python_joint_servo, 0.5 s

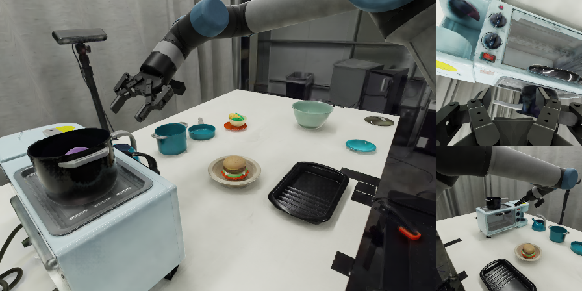R joints -194 -50 61 -78 -36 51, 753 156 255, -2 85 -53, -98 -13 -16, 62. Camera 286 491 442, 49 -74 -46, -84 -55 -3
arm.servo_j([-3.387, -0.879, 1.068, -1.357, -0.620, 0.891])
arm.gripper.move(0.062)

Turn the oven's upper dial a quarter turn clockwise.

arm.servo_j([-3.479, -0.736, 1.195, -1.435, -0.293, 0.959])
